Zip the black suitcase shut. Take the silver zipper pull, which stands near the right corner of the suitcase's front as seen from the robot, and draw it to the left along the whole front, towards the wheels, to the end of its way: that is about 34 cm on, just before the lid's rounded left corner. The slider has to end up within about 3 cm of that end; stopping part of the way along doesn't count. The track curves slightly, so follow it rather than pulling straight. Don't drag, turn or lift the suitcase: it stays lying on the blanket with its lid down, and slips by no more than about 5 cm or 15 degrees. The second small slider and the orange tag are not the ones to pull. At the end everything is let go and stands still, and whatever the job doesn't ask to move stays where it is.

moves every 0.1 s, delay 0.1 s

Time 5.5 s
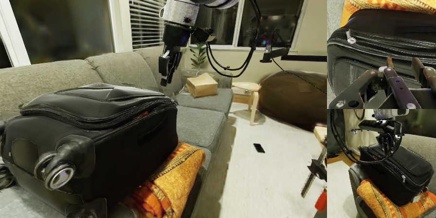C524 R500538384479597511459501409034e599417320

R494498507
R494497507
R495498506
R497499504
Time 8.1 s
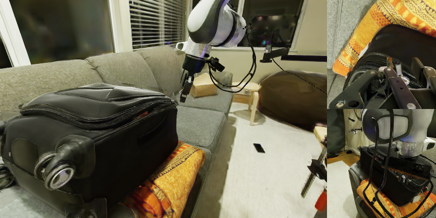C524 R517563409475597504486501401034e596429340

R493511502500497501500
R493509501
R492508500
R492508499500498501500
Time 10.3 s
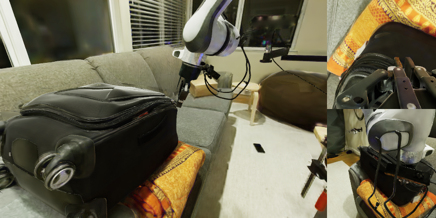C524 R514569409474596503490500400012e594434344

R501500500500500499489
R501500500500500499489
hold
hold
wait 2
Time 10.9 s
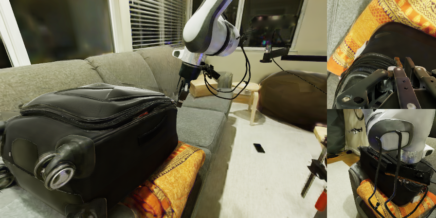C524 R514569409474596503491500400012e594434344

hold
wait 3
R499498496
R496496491500502499490
R493491483500503499490
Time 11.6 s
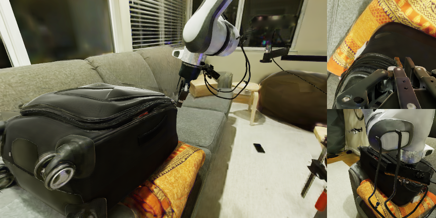C524 R514569409474597503490501400012e593433344

R489487475499504498490
R484481464499505498490
R480477454499506498490
R477476448500507498490
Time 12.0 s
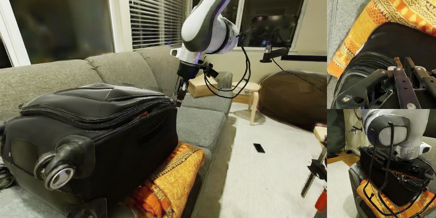C524 R513568407477597504487500401012e592432341

R475475445500507499490
R475476444499507499490
R475478444499507499490
R475480445499507499490
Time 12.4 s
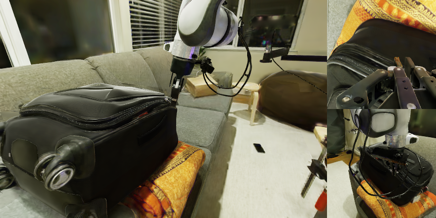C524 R507562396481598505479501402012e590428333

R475481446499507499490
R475483446499506499490
R476484447499506499490
R476486448499506499490
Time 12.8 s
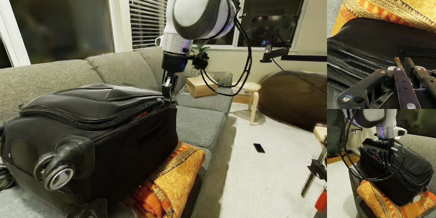C524 R500557381485599506470501405012e589424324

R476487448498506499490
R476489449498506500490
R476490450498505499490
R477491451499504500490
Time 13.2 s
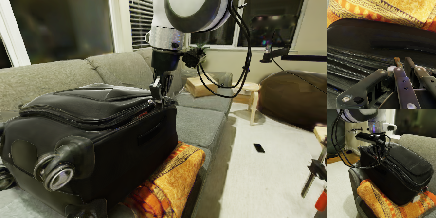C524 R494553369487599507463501407012e588423318

R477493452499503500490
R476494453499503500490
R476495453
R476496454499502500490
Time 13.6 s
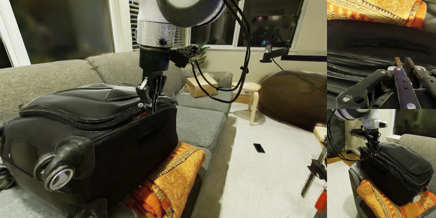C524 R489551358488599507459501409011e587422314

R476497454499502500490
R482499466
R483500469499501500490
R485501472
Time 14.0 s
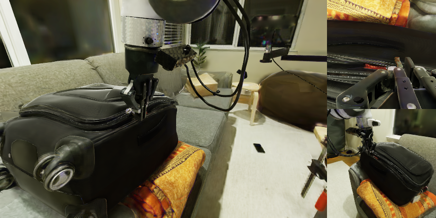C524 R482550347488599507456501410011e585423310

R485501473499501500490
R488501478
R488502480
R489502482
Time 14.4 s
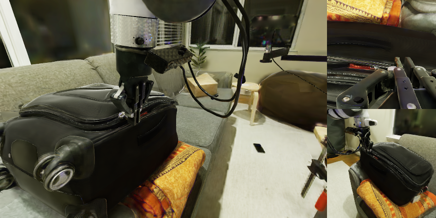C524 R479550340488599508454501411011e584423308

R490502482
R490502483499500500490
R491502484
R491503485
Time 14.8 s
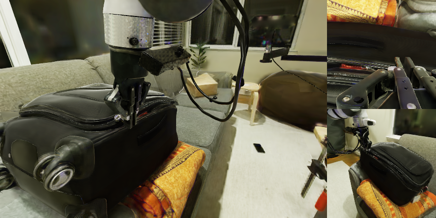C524 R477550337488599508453501412011e583424308

R491503485
R491503485
R492503487
R493503490
